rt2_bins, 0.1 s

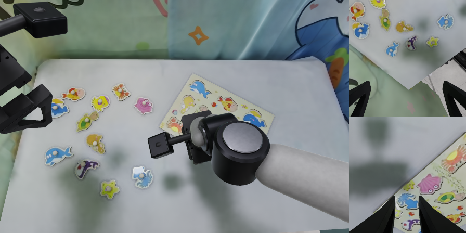R 369 -136 114, -1 -1 -100, 98 20 -1, 28. L 398 148 316, -2 -3 -100, -69 -72 3, 89. Camera 251 -48 607, 37 -7 -93, -5 -100 6

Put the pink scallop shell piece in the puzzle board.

0 137 134 125 127 128 133 178 128 128 128 128 128 128 2
